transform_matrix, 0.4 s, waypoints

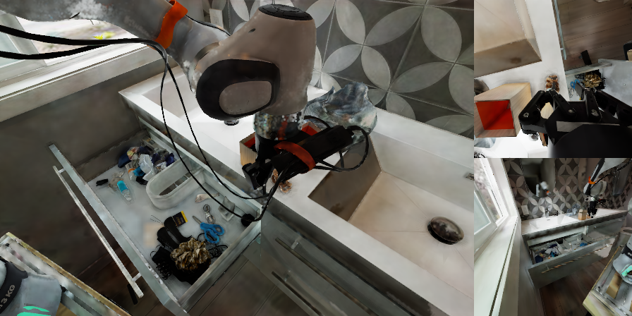R 436 -392 28, 0 0 -100, -87 50 0, 54. Camera 118 -495 448, 61 36 -71, 46 -89 -6
matrix: -0.498 -0.867 -0.003 0.436 -0.867 0.498 -0.004 -0.392 0.005 0.001 -1.000 0.028; gripper: 0.054

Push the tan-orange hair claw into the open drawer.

matrix: -0.493 -0.865 0.095 0.439 -0.870 0.493 -0.027 -0.398 -0.023 -0.095 -0.995 0.074
